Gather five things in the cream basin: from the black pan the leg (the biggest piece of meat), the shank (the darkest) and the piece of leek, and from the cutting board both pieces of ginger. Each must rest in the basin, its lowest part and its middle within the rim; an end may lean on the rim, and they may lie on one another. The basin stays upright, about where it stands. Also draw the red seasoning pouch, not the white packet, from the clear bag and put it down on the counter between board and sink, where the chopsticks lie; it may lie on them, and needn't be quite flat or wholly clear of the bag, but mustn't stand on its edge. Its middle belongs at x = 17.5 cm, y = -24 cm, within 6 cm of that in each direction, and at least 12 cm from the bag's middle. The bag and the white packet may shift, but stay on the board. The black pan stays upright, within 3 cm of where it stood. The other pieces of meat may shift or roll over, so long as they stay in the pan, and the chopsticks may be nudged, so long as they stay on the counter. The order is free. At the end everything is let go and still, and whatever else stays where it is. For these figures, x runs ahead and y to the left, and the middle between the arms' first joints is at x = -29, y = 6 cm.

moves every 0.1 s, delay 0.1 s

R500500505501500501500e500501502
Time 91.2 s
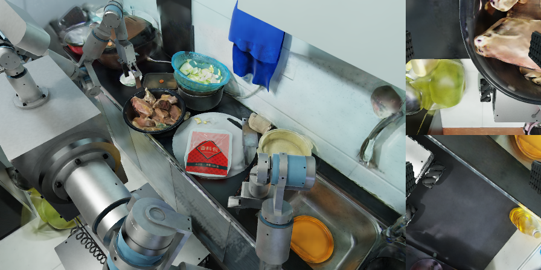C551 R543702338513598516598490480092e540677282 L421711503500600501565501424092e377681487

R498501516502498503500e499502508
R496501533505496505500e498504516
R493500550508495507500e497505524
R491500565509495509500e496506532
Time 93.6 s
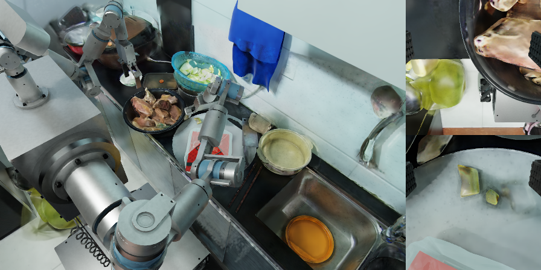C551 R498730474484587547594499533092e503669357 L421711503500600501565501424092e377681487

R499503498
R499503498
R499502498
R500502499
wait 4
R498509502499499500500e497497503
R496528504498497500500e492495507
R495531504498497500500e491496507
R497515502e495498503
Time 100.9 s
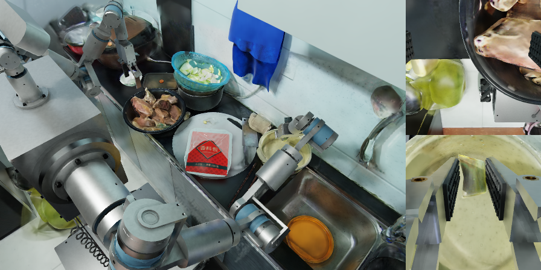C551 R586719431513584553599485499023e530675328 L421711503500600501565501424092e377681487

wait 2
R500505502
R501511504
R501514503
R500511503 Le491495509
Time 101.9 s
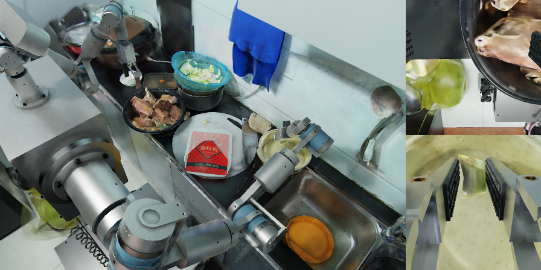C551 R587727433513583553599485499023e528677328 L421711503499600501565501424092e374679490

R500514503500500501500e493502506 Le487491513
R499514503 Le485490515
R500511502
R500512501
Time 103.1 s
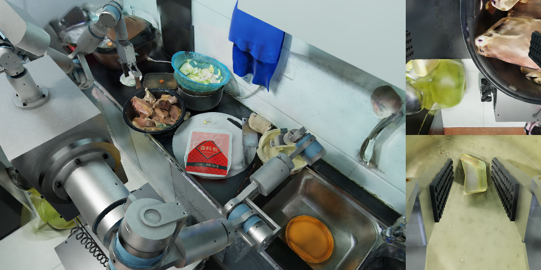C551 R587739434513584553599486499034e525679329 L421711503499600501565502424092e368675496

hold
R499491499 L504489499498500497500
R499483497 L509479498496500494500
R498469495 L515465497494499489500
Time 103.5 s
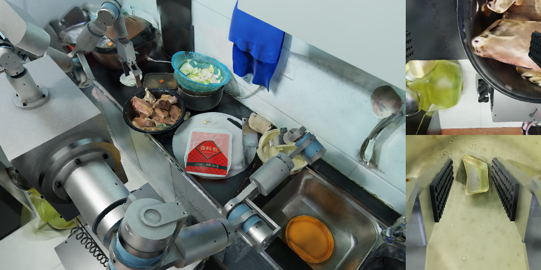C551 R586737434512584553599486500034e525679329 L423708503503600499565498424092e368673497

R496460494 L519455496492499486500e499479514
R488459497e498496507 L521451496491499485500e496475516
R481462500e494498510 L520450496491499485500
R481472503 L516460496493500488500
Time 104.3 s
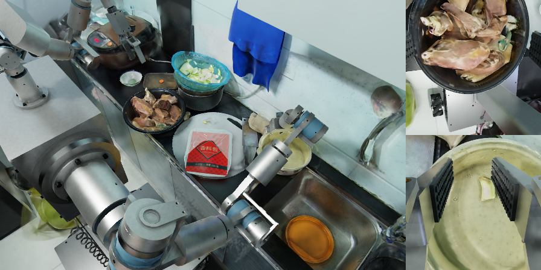C551 R578715433512584553599486499034e524677332 L434680501532593482561465429092e370662503

hold
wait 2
R483504514500498502500e496498507
R438513547498493505500e486493523
R388522575496487508500e475487540
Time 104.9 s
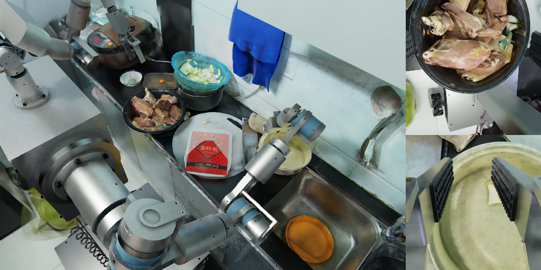C551 R571717438509585553599488502034e522676335 L434680501532593482561465429092e369661503

R359527579494484508500e465482548
R362529562493486505500e461480546
R389525540493490502500e465482536
R433516520495494500500e477486522
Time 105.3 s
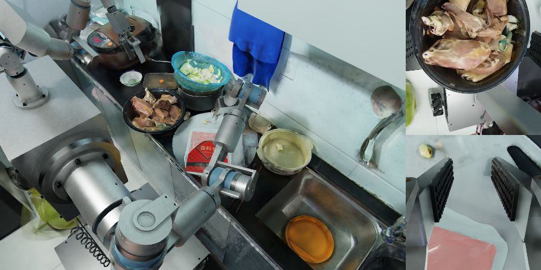C551 R517728466491589545598500521034e510670352 L434680501532593482561465429092e369661503

R476506507498498499500e491494509
R496501501
hold
hold
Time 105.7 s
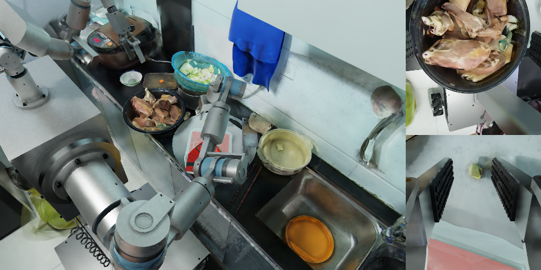C551 R505731470490590542597500524034e505667357 L434680501532593482561465429092e369661503

hold
R501504502500502500500
R501508503500505500500
R500512503500505500500
R500513504500504500500
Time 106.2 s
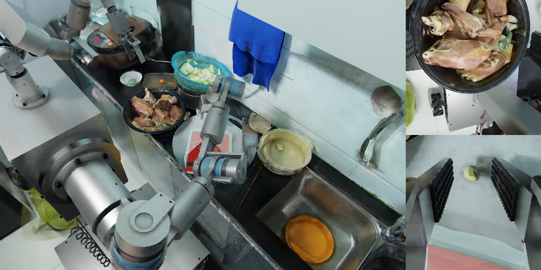C551 R507732471492590542598499519034e504667357 L434680501532593482561465429092e369661503

R500514504500504500500
R500513504500504500500
R500513503
R500514503
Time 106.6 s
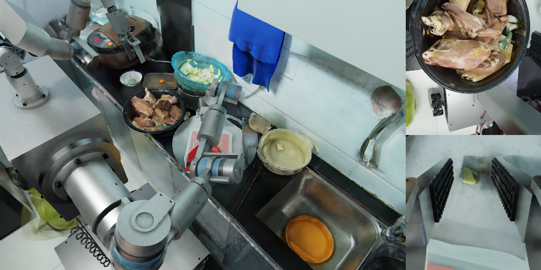C551 R507738472494590543599500514034e502668357 L434680501532593482561465429092e369661503

R499511502
R499504501500500500495
R500500500500500500495
R500500500500500500492e495502500
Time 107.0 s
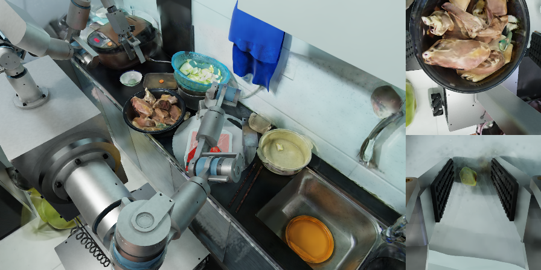C551 R507741473495590543599500513032e501668358 L434680501532593482561465429092e369661503

R500500500500500500492e495502501
R499500500500500500492
R500500500500500500492
R500500500500500500492
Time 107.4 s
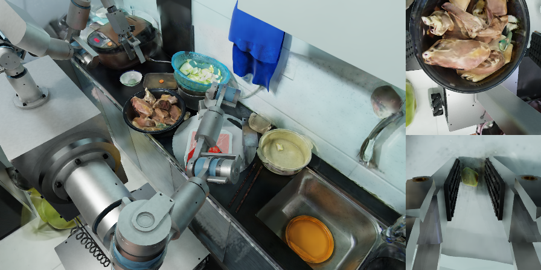C551 R506741473495590543599500513021e500668358 L434680501532593482561465429092e369661503

R500500500500500500492
R500500500500500500493
R500500500500500500493
R500500500500500500495
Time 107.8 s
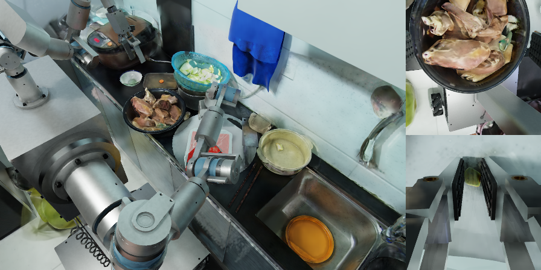C551 R507741473495590543599499513015e500668358 L434680501532593482561465429092e369661503

R499500500500500500495
R500492500500500500506
R500484500
R500472498
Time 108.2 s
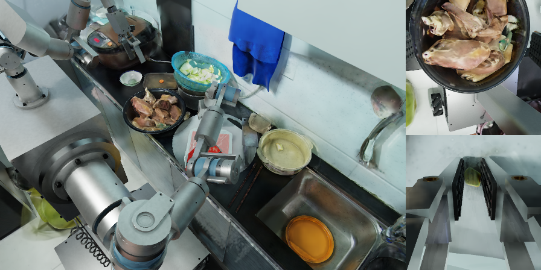C551 R506740473494590542599500514014e500668358 L434680501532593482561465429092e369661503

R501462496
R502460492
R502461489
R502470491
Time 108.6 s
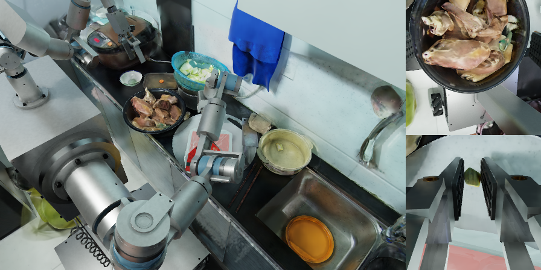C551 R506725470494590542599500514014e503666358 L434680501532593482561465429092e369661503

R502478493
R501489496
R500497499e496501501
Re495502501
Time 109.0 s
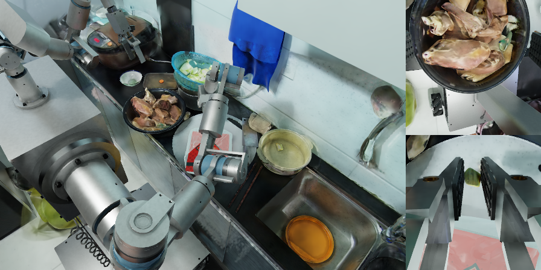C551 R507717468495590543599499513014e505665358 L434680501532593482561465429092e369661503

hold
hold
hold
R510501497500502501500e504502497
R537503488501510506500e516506488
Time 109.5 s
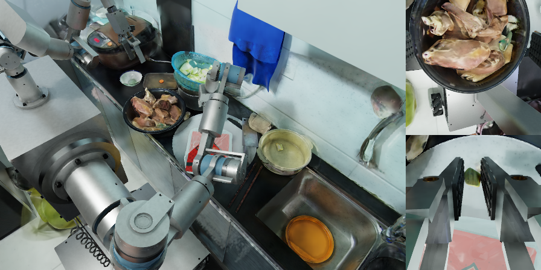C551 R507717468495590543599500513014e506665357 L434680501532593482561465429092e369661503

R571506474501520510500e531512476
R598508458501527513500e540514464
R611506443503531514500e543516455
R614505432503532512500e541516449
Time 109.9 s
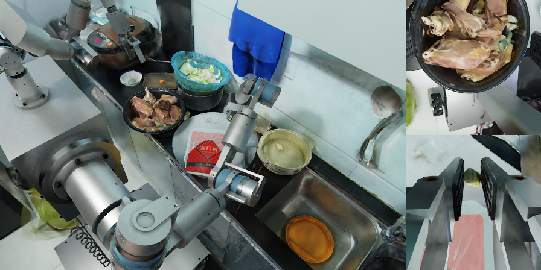C551 R539719455495588547597515482014e517669347 L434680501532593482561465429092e369661503

R604503429503529510500e535512451
R582500438503523507500e526508458
R550500459502514504500e516505473
R519500483501505501500e506502489
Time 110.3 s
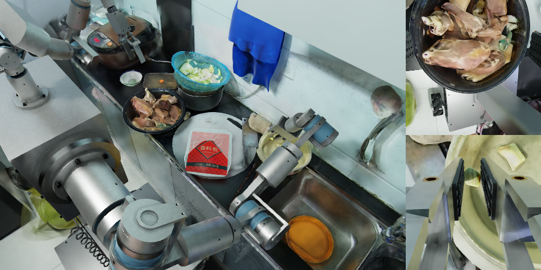C551 R578719429502586552581529449015e530674329 L434680501532593482561465429092e369661503

R503500496
hold
hold
hold
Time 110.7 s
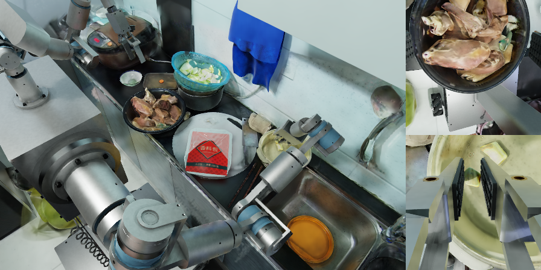C551 R580719426503585552580529447015e531675327 L434680501532593482561465429092e369661503

R500506502
R500512503
R500514504
R500510503499500501500
R500510502
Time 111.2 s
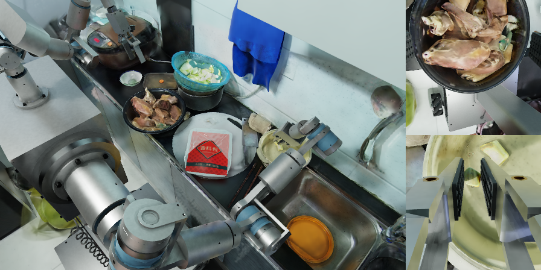C551 R580723427502585552579530447015e531675327 L434680501532593482561465429092e369661503

R500512503
R500513503
R500514503e492505504
R500515503e492505504
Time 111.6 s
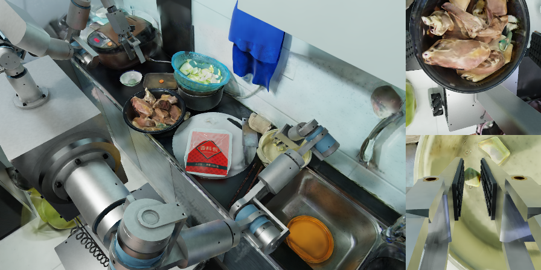C551 R581728428502586551579530447015e530676327 L434680501532593482561465429092e369661503

R499514504
R500511502
R500511501
R500513501
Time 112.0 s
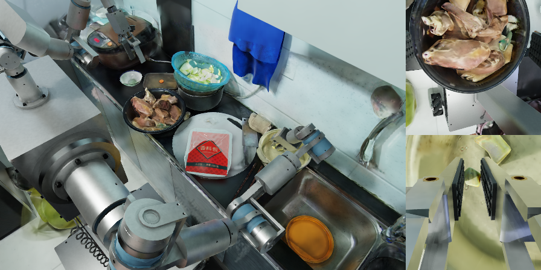C551 R581733430502586551579530447015e528677329 L434680501532593482561465429092e369661503

R499514501
R499510501
R500505501500501500514
R500501500500500500513
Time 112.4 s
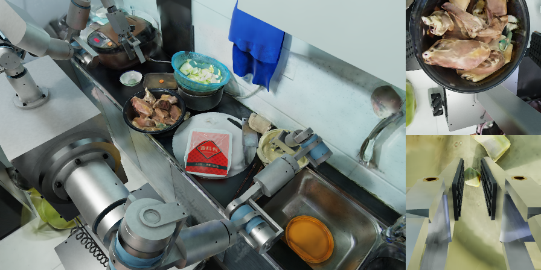C551 R581738430502586551579530446016e527678328 L434680501532593482561465429092e369661503

R499500500500500500510
hold
hold
hold
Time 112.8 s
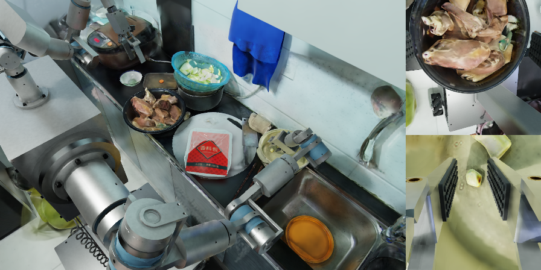C551 R581738430502586552579530446027e527678328 L434680501532593482561465429092e369661503

hold
R500490498
R500479496
R497464495
R495453495
R488451498500500499511e500492510
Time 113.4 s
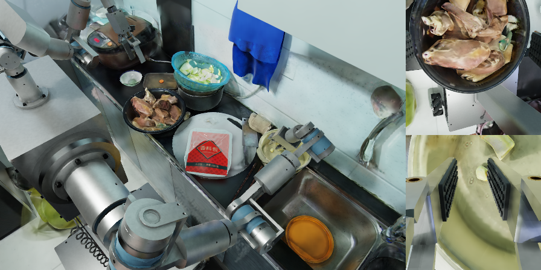C551 R578728428502586551579530446027e528677329 L434680501532593482561465429092e369661503

R480453501500500499511e496493513
R481464503500499500511
R487474503500499500506
R493487501
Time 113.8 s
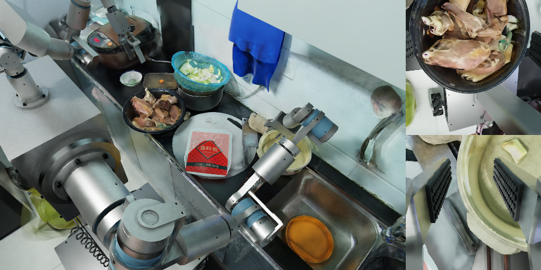C551 R572711428502586551579530446039e528674332 L434680501532593482561465429092e369661503

R498496500
hold
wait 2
R495501504500498500500e498501501
R481503513500492499500e495500506
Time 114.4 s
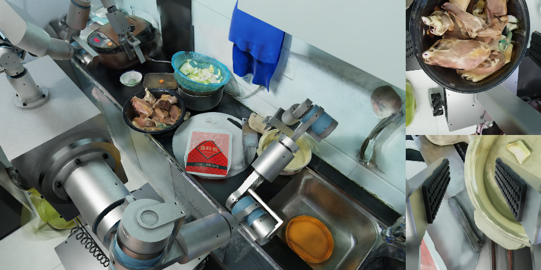C551 R571708429502586551579530447041e527673333 L434680501532593482561465429092e369661503

R462506524500483497500e490501512
R442508533500476495500e485500517
R426510538501470494500e481500520
R414511540502465493500e477498523
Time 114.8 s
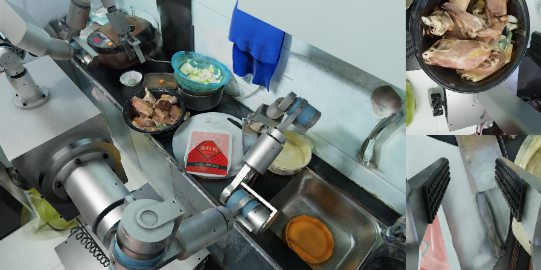C551 R552712439492586550593525472041e523673339 L434680501532593482561465429092e369661503

R405510538502462493500e474497525
R399510533503460492500e472495526
R397509526504460492500e471496524
R398509519505461493500e470495522
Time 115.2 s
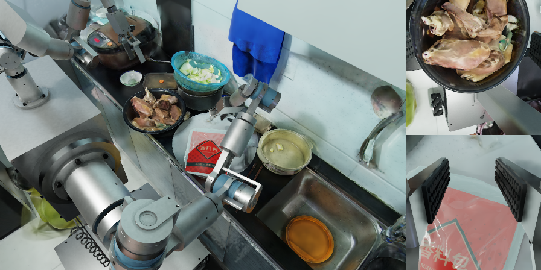C551 R512716454475586544595513529041e512672349 L434680501532593482561465429092e369661503

R404508512505463493500e470495520
R413507506505466494500e472494517
R425506502505470495500e475495514
R440505499505476496500e479496511
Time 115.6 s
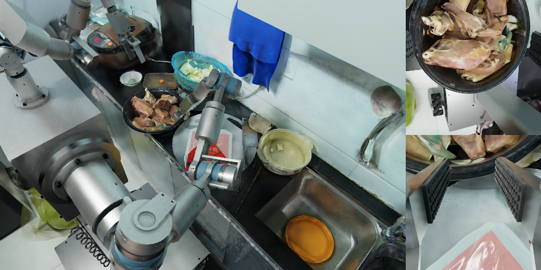C551 R473720459463587533567500574041e500670357 L434680501532593482561465429092e369661503

R456503498504482497500e485497507
R474502498502490499500e491497505
R490501499500497500500e496499502
hold
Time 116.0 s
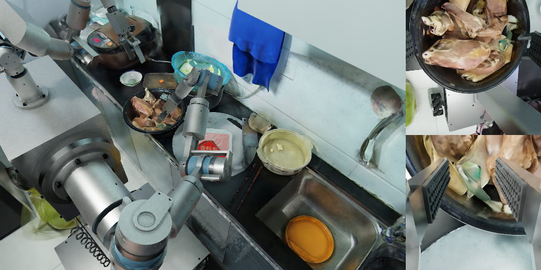C551 R457721458459586528549495587041e495669360 L434680501532593482561465429092e369661503

hold
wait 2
R499506501
R497511503
R497513503501499499500
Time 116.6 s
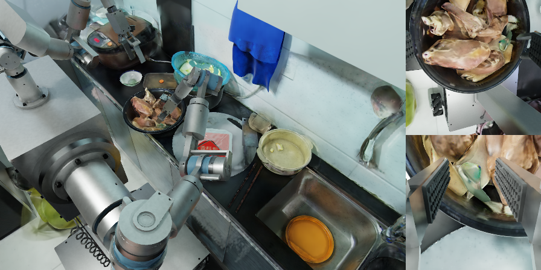C551 R457722459459586529549495587041e494669360 L434680501532593482561465429092e369661503

R497513502
R497514502
R497514503
R497513502
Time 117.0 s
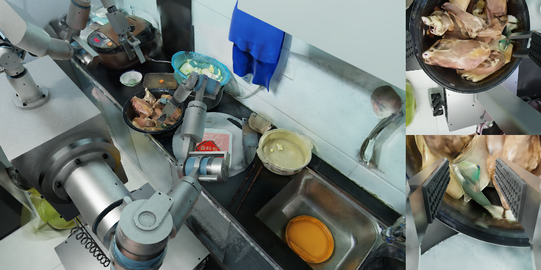C551 R456727460459587529548493587041e493670359 L434680501532593482561465429092e369661503

R496513502
R497511502
R498511502
R498513501
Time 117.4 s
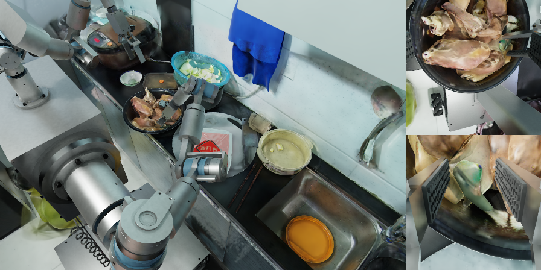C551 R455732461459587529548493587041e491671359 L434680501532593482561465429092e369661503

R497514501
R498508500500500500495
R499503499500500499495
R501502499500500499492
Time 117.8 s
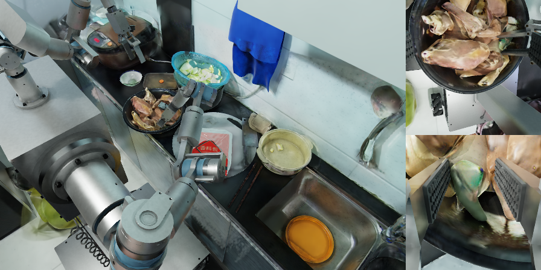C551 R454736462459586530548492587038e490672359 L434680501532593482561465429092e369661503

R500501499499500500492
R500501499499500500492
R501500499500500500492
R500500500500500500492
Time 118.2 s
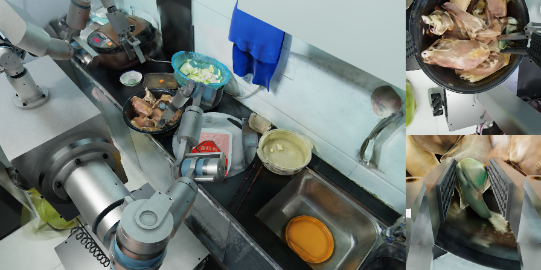C551 R454736462460587530548492588029e490671359 L434680501532593482561465429092e369661503

R500501500500500500495
R500500500500500500495
R501491500500500500506
R500481500
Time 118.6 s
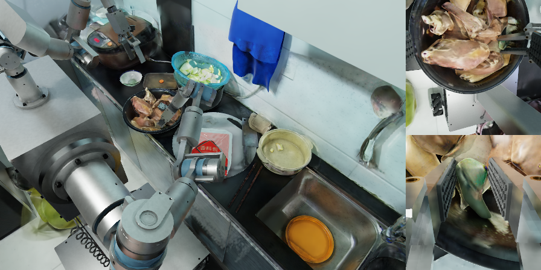C551 R453736462459587529548493588028e490671359 L434680501532593482561465429092e369661503

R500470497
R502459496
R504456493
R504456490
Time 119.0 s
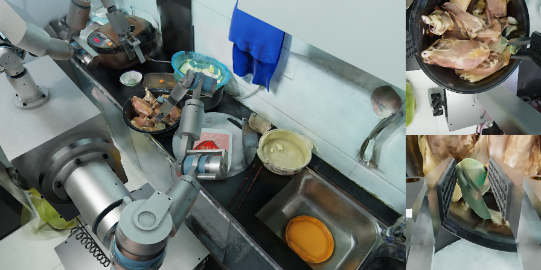C551 R454723460460587529548493588028e492669360 L434680501532593482561465429092e369661503

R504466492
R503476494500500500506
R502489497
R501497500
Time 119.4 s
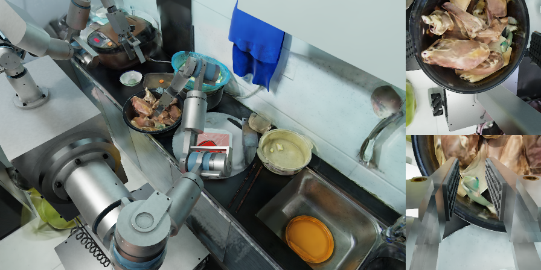C551 R455710456460587529548493588022e495666361 L434680501532593482561465429092e369661503

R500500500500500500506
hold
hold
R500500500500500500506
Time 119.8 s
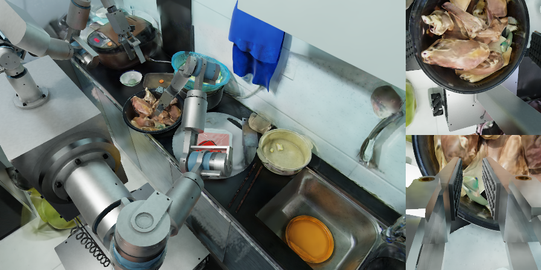C551 R455710456460587529548493588018e495665361 L434680501532593482561465429092e369661503

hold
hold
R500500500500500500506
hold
